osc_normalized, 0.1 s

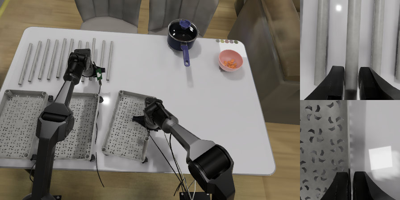R 341 -57 58, 11 -2 -99, -14 -99 0, 2. L 593 241 46, 39 2 -92, 8 -100 1, 13. Camera -3 -2 919, 48 -4 -88, 5 -100 8

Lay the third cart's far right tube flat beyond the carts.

[0.000, 0.000, 0.000, 0.000, 0.000, 0.000, 1.00, -0.007, -0.002, -0.049, 0.010, 0.031, 0.000, 1.00]
